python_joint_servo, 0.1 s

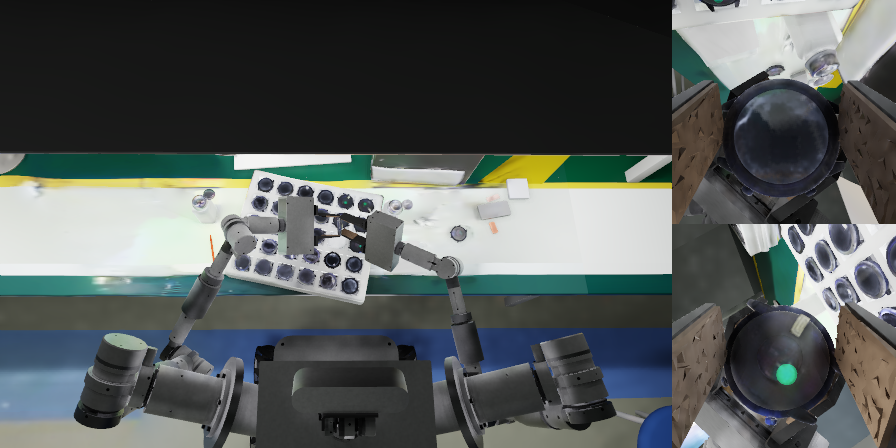R joints 93 -116 -90 -102 57 54 54, 413 -17 197, 49 82 -30, -53 0 -85, 47. L joints 67 116 -76 -105 -39 75 -122, 411 16 197, 18 -82 -54, 95 0 31, 47. Camera 13 31 1369, 32 -2 -95, 0 -100 2
right.servo_j([1.630, -2.032, -1.563, -1.772, 0.997, 0.947, 0.935])
right.gripper.move(0.047)
left.servo_j([1.167, 2.016, -1.332, -1.825, -0.676, 1.301, -2.127])
left.gripper.move(0.047)

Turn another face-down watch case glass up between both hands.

right.servo_j([1.633, -2.032, -1.566, -1.774, 0.995, 0.949, 0.934])
right.gripper.move(0.039)
left.gripper.move(0.035)
